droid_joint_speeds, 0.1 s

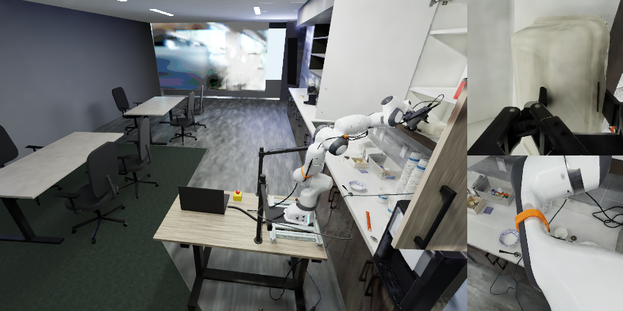R joints 69 -19 -44 -101 -34 146 -67, 652 179 724, 85 18 -49, -48 -11 -87, 57. Camera -340 -1300 1191, -13 88 -46, 99 15 0

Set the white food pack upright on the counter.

[0.01, 0.00, -0.01, 0.01, 0.01, -0.01, -0.01, 0.79]
